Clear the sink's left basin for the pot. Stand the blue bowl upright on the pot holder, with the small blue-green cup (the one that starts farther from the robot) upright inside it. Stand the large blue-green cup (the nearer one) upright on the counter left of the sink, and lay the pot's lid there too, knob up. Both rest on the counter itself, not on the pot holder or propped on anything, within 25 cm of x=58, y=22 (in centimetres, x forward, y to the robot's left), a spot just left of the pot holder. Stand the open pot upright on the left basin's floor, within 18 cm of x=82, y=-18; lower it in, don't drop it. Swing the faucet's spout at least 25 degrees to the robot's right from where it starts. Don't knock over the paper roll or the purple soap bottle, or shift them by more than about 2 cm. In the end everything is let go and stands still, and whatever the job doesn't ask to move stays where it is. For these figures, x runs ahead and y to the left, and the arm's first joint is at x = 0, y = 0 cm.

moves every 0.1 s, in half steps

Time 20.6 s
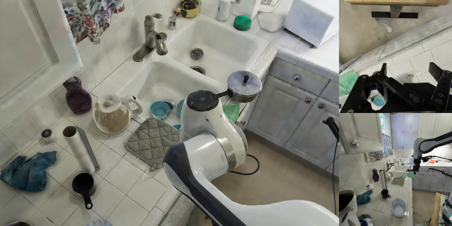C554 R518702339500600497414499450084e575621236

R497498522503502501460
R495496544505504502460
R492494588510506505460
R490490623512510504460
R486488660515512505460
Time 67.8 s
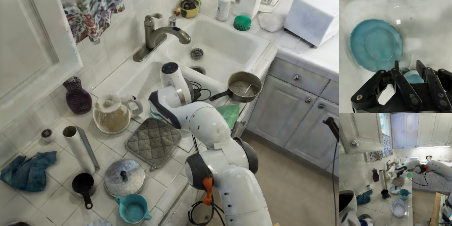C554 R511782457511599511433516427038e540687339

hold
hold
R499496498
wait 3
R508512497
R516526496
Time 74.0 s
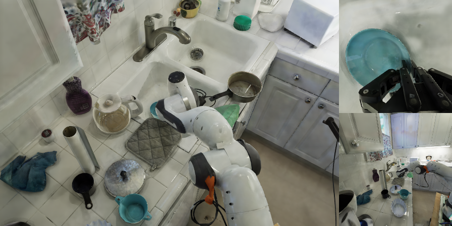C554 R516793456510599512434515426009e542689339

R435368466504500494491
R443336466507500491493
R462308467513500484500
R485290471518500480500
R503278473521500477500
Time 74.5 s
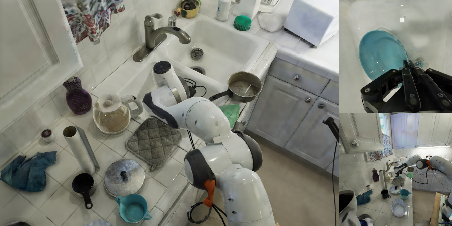C554 R504768452513598518438522425003e538670334

R509274471523498477500
R504280454524494478498
R498288437526490478498
R486320397527484480498
R477348366526476484498
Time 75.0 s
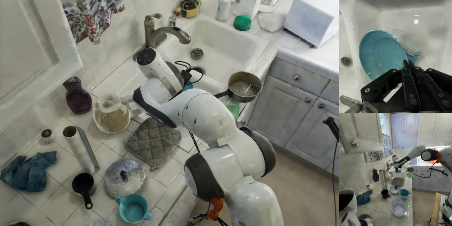C554 R500735444523592531449539423003e537646319

R467398335524470489498
R469434316523464494498
R469462305520462497498
R470474302518462498498
R471476317517464500498
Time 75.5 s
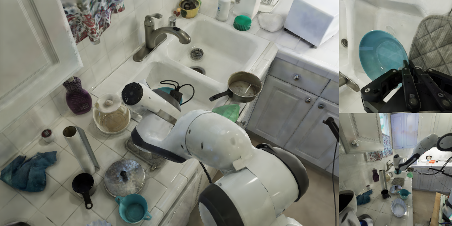C554 R491729412519587545472549417003e542626295

R471472334516466503498
R477468372515474505498
R483464406513482506498
R491462452513490506498
R493462486511496507498
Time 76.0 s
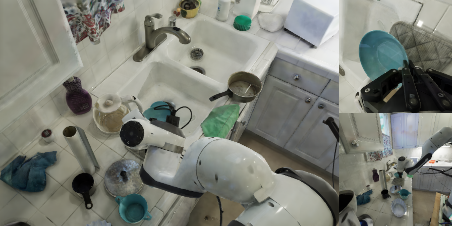C554 R488730389513586550487552415003e548619280

R491462505509500507498
R488464515509502507498
R488464519509502507498
R488464519509502507498
R490466519507504506498
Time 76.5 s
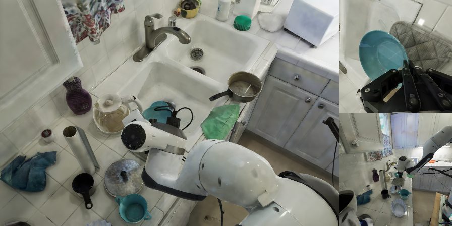C554 R488728389511585552486553416003e549619278

R493474515506502504498
R496484512
R496496508
R497502503
R496504501
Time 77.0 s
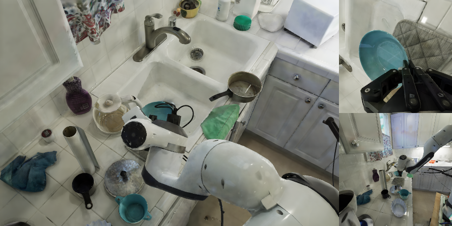C554 R487725390510584554485555418003e550619277

R498506501
R499504503
R499504503
R499504503
R499504503
R499504503
R499504503
hold
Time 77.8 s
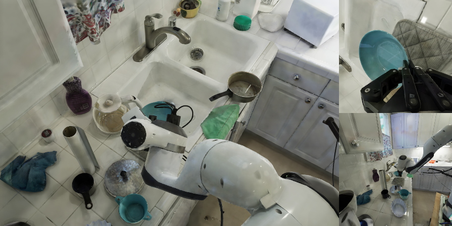C554 R487726390510584554485555418003e550619277

hold
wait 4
R494504477
R487508454
R482542432
R482574417
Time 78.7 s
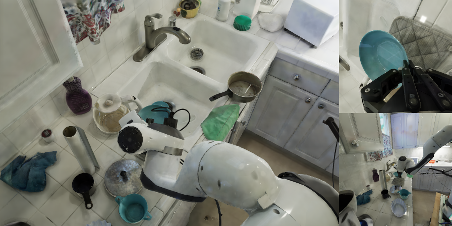C554 R484728387510583554485555418003e549619278

R490588427
R497592446
R502576470
R503562484
R503538490
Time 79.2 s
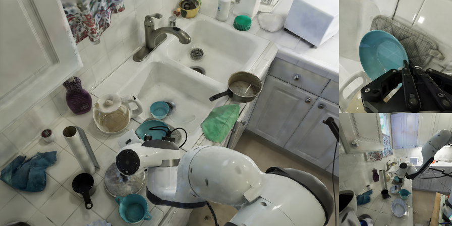C554 R483742379511583554486555418003e546620281

R504520492
R503506497
R503500497
R504498499
R506500498
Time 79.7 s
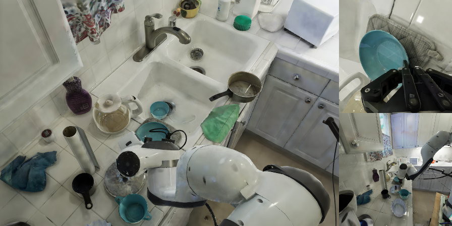C554 R483744379510584554485555418003e545621282

R506500498
R505500496
R504500494
R502500493
R502498493
